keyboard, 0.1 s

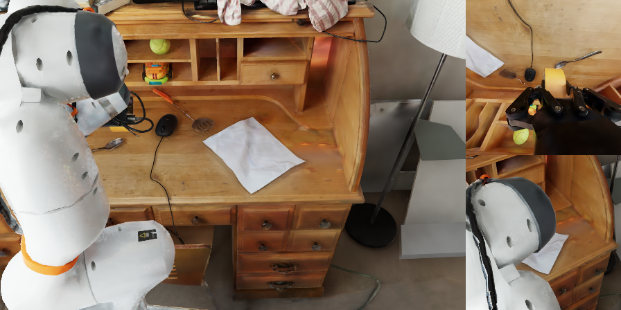R -334 767 868, 1 90 44, -100 3 -4, 48. Camera 957, 0 73 68, 100 0 0

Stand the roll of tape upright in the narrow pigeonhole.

> a10 r4 w6 i2 x40
